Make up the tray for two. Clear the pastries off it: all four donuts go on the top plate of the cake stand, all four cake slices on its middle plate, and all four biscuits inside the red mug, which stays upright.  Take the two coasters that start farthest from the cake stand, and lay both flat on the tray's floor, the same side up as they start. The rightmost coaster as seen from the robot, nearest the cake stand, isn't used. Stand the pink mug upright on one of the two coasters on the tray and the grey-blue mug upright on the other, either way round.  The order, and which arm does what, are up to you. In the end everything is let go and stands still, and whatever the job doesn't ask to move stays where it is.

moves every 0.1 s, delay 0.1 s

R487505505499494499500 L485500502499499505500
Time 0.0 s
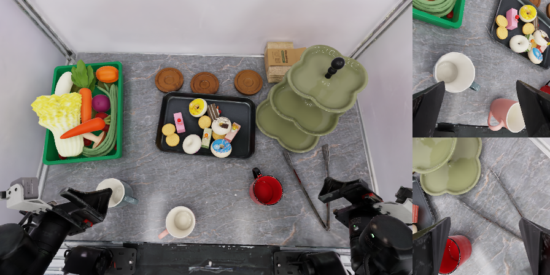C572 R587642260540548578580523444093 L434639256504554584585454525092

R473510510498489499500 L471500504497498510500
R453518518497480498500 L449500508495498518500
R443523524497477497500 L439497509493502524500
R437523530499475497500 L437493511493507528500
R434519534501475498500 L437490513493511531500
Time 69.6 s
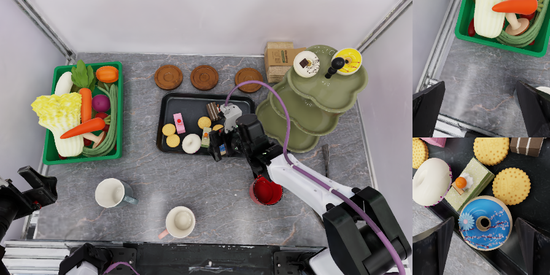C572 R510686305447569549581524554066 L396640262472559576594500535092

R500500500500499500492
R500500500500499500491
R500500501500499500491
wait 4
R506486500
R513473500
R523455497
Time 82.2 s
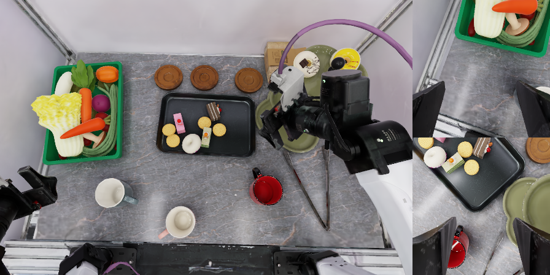C572 R536638305450570551569497573077 L396640262472559576594500535092

R453579524497485501500
R454577521498485501500
R455576519498485502500
R462567515497487502500
R468558511497489502500
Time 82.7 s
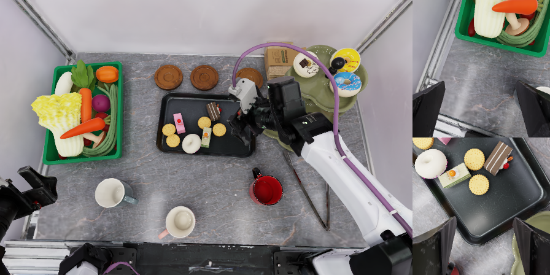C572 R522660314443570542557497582077 L396640262472559576594500535092

R480540503497492501500
R487525499497495501500
R492516496497496501500
R494515494496497501500
R495516493495497500500
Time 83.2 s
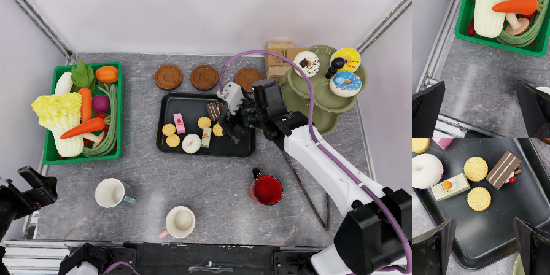C572 R516668317440569540552496585077 L396640262472559576594500535092

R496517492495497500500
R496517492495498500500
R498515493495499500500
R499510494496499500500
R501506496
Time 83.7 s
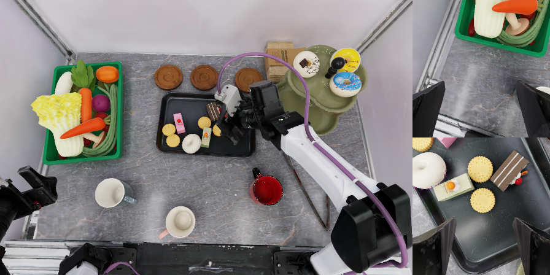C572 R515671316438570536550499587077 L396640262472559576594500535092

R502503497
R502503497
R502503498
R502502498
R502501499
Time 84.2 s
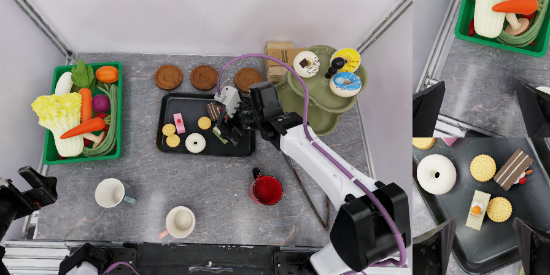C572 R515672316438570535550500587077 L396640262472559576594500535092

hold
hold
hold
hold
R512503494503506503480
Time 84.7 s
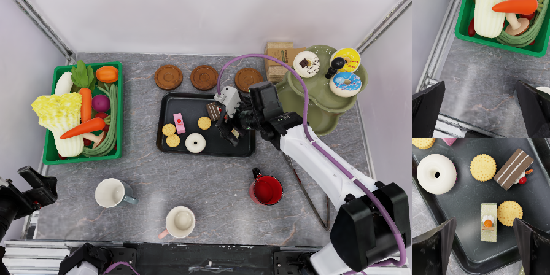C572 R515672315438570535550500587077 L396640262472559576594500535092

R522506489506511507480
R531507485509516512485
R533491496517520516500
R520488510516517514500
R506495518513513511500
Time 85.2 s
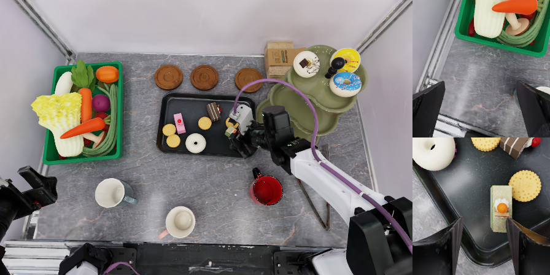C572 R525681305438564546561502580057 L396640262472559576594500535092

R494501524509508507500
R491506523507506504500
R492511519504504502500
R493515515502504501500
R491516511499503501500
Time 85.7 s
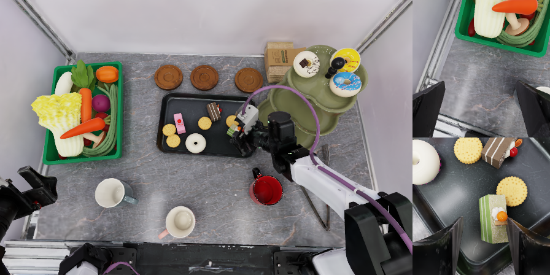C572 R524684311437557553564499576057 L396640262472559576594500535092

R490512511
R491497515505503502500
R494493515505503501500
R496493513504503501500
R497493512503503501500
